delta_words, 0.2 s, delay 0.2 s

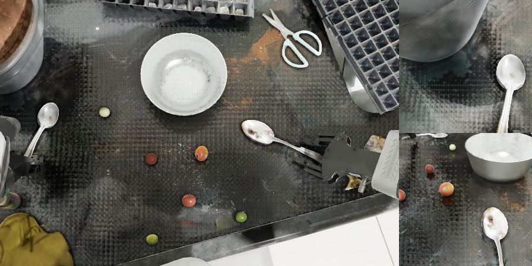R 211 848 140, -71 64 29, 38 0 92, 34. L -292 850 130, -5 93 36, 98 12 -17, 32. Camera 873, 2 98 20, 100 -2 0

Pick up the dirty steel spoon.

R down 4 tipaway 0 open 1 L left 1 down 4 tipaway 0 close 1
